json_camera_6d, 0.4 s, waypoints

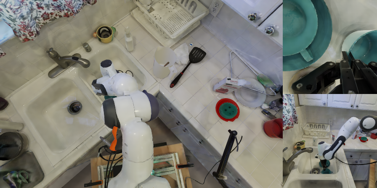R -218 -21 1195, -4 46 89, -35 82 -44, 5. Camera 1003, 0 -28 -96
{"arm": {"position": [-0.218, -0.021, 1.195], "rotation": [0.935, 0.330, -0.128, -0.352, 0.824, -0.443], "gripper": 0.005}}

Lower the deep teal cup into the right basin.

{"arm": {"position": [-0.215, -0.022, 1.197], "rotation": [0.937, 0.320, -0.143, -0.350, 0.824, -0.446], "gripper": 0.000}}
